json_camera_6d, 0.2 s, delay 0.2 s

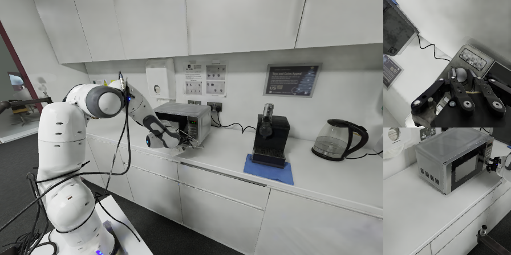R 4 84 1048, 75 1 66, -62 37 69, 29. Camera 594, -4 -91 -41
{"arm": {"position": [0.004, 0.084, 1.048], "rotation": [0.240, 0.929, -0.282, -0.618, 0.370, 0.694], "gripper": 0.029}}

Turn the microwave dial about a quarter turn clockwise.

{"arm": {"position": [0.004, 0.084, 1.048], "rotation": [0.240, 0.930, -0.280, -0.619, 0.369, 0.694], "gripper": 0.005}}
